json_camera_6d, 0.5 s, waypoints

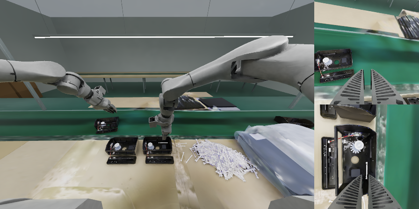R 46 234 643, -1 76 65, -4 -65 76, 14. L -332 54 699, 16 45 88, 98 -14 -10, 19. Base. Camera 595, 0 -89 -46
{"right": {"position": [0.046, 0.234, 0.643], "rotation": [-0.999, 0.018, -0.033, -0.037, -0.654, 0.756], "gripper": 0.014}, "left": {"position": [-0.332, 0.054, 0.699], "rotation": [-0.080, -0.881, 0.467, 0.984, -0.143, -0.103], "gripper": 0.019}, "base": [0.000, 0.000, 0.000]}

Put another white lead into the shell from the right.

{"right": {"position": [0.073, 0.236, 0.625], "rotation": [-0.972, 0.133, -0.194, -0.235, -0.607, 0.759], "gripper": 0.015}, "left": {"position": [-0.332, 0.054, 0.699], "rotation": [-0.080, -0.880, 0.468, 0.984, -0.144, -0.102], "gripper": 0.020}, "base": [0.000, 0.000, 0.000]}
